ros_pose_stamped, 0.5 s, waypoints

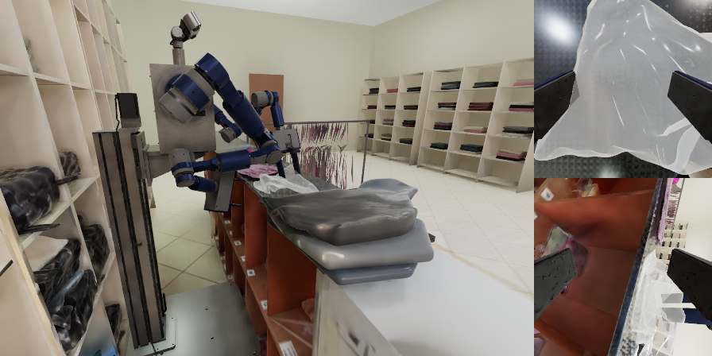R 168 -113 1, 65 64 -41, 29 29 91, 86. L 377 -119 59, 13 -28 -95, -91 -42 0, 86. Camera -55 -997 320, 34 90 -28, 94 -35 0
right_pose: {position: {x: 0.1676, y: -0.1133, z: 0.0006}, orientation: {x: 0.322, y: 0.775, z: 0.502, w: 0.210}}
right_gripper: {position: 0.0860}
left_pose: {position: {x: 0.3771, y: -0.1187, z: 0.0592}, orientation: {x: 0.831, y: -0.534, z: 0.132, w: 0.085}}
left_gripper: {position: 0.0860}

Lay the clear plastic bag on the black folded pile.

right_pose: {position: {x: 0.1898, y: -0.1048, z: 0.0013}, orientation: {x: 0.322, y: 0.775, z: 0.502, w: 0.210}}
right_gripper: {position: 0.0564}
left_pose: {position: {x: 0.3770, y: -0.1198, z: 0.0388}, orientation: {x: 0.833, y: -0.529, z: 0.141, w: 0.084}}
left_gripper: {position: 0.0558}
